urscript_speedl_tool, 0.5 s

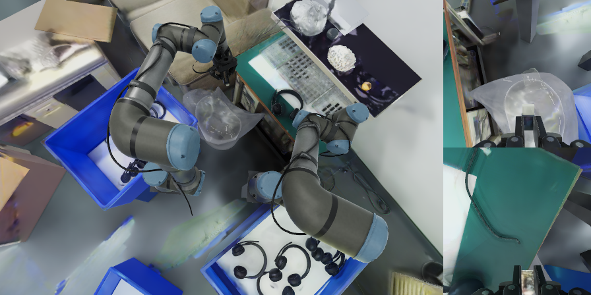R 442 1029 334, -18 98 5, -49 -4 -87, 15. L 20 900 547, 18 95 -27, -92 7 -39, 13. Camera 1135, 0 97 24, 100 0 0

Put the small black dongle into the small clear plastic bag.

speedl(in_tool([0.070, 0.005, 0.073, 0.05, 0.69, 0.10]), a=5) # right
rq_move(255) # right
speedl(in_tool([-0.104, 0.207, 0.024, 0.84, -0.04, 0.69]), a=5) # left
rq_move(255) # left
